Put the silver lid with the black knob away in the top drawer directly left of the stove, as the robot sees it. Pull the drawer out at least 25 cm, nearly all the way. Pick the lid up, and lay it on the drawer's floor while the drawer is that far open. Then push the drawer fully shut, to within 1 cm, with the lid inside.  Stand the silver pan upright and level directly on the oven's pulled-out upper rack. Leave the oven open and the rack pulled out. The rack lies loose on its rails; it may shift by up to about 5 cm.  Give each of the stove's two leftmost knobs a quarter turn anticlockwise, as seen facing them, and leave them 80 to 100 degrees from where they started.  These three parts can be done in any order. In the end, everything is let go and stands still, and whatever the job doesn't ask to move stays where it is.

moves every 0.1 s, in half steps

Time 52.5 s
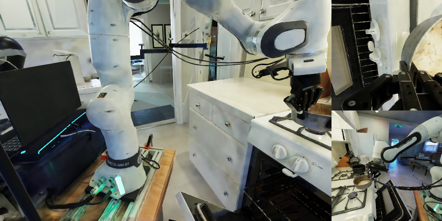C522 R612564375523597505594477523004e484463375

R413496443502498494496
R426496456502500494496
R424494454502500494496
R423494452502498494496
R417494443502498494496
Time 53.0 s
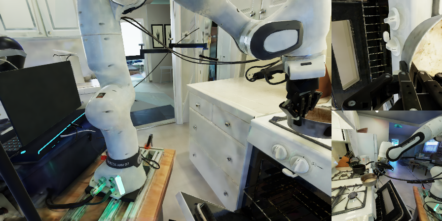C522 R602565365522597505594477525004e476461374

R430494456502498492496
R428494454502500492496
R424494454502498492496
R417496445502498494496
R432496458502500494496
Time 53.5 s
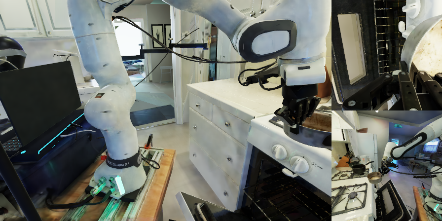C522 R591565354522597506594477526004e468459372

R430498456502500494496
R426502456502498494496
R424506454502498494496
R423516448502498492496
R423524444502498492496
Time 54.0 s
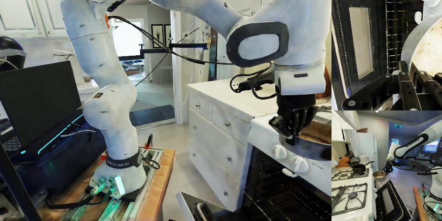C522 R581567343522597507593477528004e461459371

R436522456500500492496
R440534459500500492496
R446544461500500492496
R456540471500500492496
R462552470500500492496
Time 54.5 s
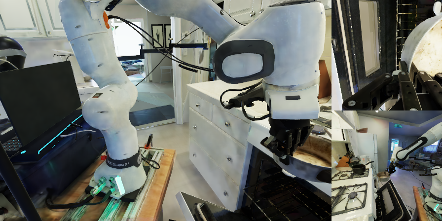C522 R573573334523597507593476528004e459459370

R468564468500500492496
R475560475500500494496
R483574475
R491584477
R495584480
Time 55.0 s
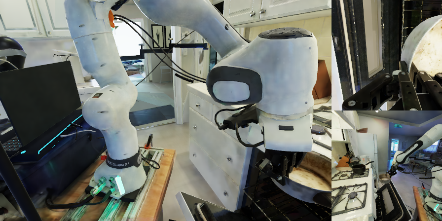C522 R569584328524597508592474529004e464459368

R499592482498500496496
R503596484
R507600484
R505576486
R509576482496502498496
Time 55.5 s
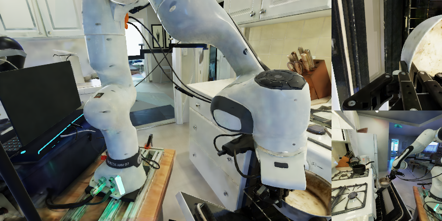C522 R569602326525596510592473529004e480463367

R513578481
R513588481496502496496
R509570480
R505578476
R506582472
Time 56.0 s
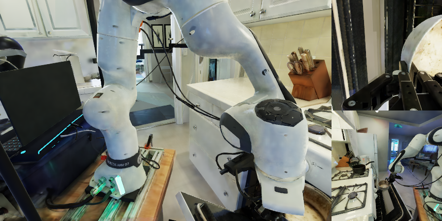C522 R571615325527596511591471530004e495469366

R508590472496504498496
R503572474
R507578474
R515580477496504500496
R519582479496504498496
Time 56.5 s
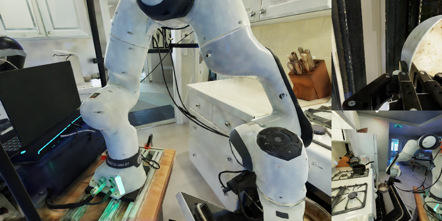C522 R574629323528595511591470529004e507477362

R529586484496504498496
R539586486494504500496
R539578488494504502496
R550568495494504502496
R560562501494504500496
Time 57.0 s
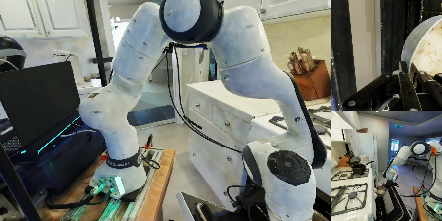C522 R583643324529595512590469530004e517489358

R564554502494506500496
R570550506494508502496
R572546510494510502496
R573544512494508504496
R554534507494508504496
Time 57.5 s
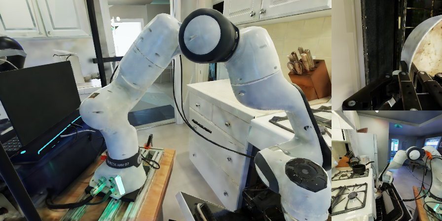C522 R598650329530595513590468530004e525499359

R542538500492508504496
R528538494492508504496
R523538489492508504496
R517536489494508504496
R513532489494508504496
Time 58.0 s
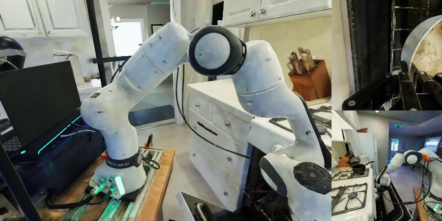C522 R605656331530595513590468530004e529506361

R511526489494508504496
R507520488494506504496
R501520488494506504496
R495520488494506504496
R491522487494506504496
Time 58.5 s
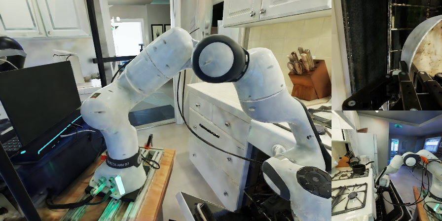C522 R608660331530595513590468530004e531510361

R489518487494508504496
R489514487494508504496
R491508487494508504496
R491504487494508504496
R489502487494506504496
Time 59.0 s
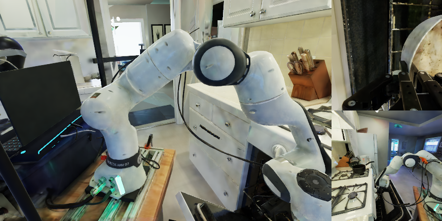C522 R608662331530595512590468530004e532512361

R487502487494506504496
R487504489494506504496
R486502493496504504496
R488502497
R490500499
